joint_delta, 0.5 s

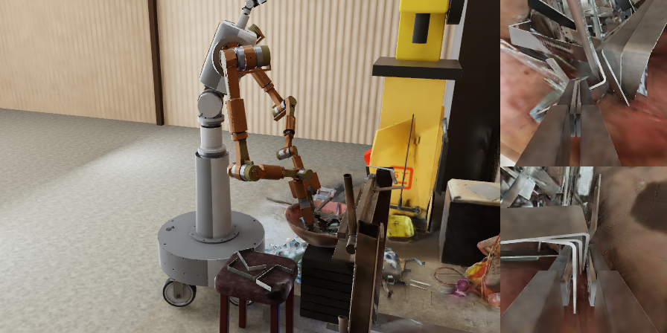R joints 120 -85 -110 -75 0 63 38, 470 -259 490, 29 -3 -96, 0 -100 4, 8. L joints 24 99 15 -55 -19 41 -69, 492 -76 523, 31 -34 -89, -76 -65 -2, 0. Base. Head 0 60. Camera 184 -2071 1456, 0 94 -34, 100 -1 0

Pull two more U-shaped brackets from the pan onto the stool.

R479520512418521554471492 L500500500500498498501500 B500500500 E500499
